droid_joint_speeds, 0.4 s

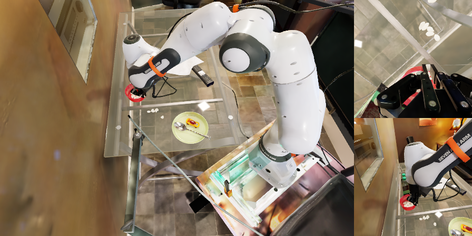R joints 27 35 1 -101 -1 137 10, 592 309 77, 1 2 -100, -32 95 1, 12. Camera -49 527 898, 44 -29 -85, -56 -83 0

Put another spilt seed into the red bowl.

[-0.05, 0.36, 0.02, 0.51, -0.01, -0.15, -0.27, 1.00]
